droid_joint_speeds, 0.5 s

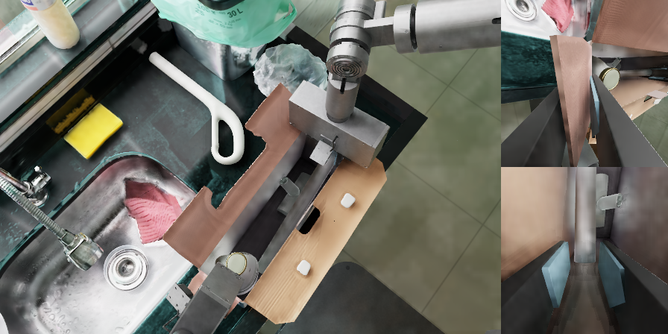R joints 11 84 128 51 -44 67 -68, 440 -236 161, -10 -2 -99, 99 9 -10, 29. L joints -144 -93 144 -103 -49 100 -85, 429 84 215, 16 -46 -88, 6 -88 47, 12. Camera 357 86 940, 21 -25 -94, -76 -65 0

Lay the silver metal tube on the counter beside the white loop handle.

[-0.02, 0.00, 0.00, -0.01, 0.00, -0.01, 0.00, 0.65, 0.00, 0.00, 0.00, 0.00, 0.00, 0.00, 0.00, 0.89]
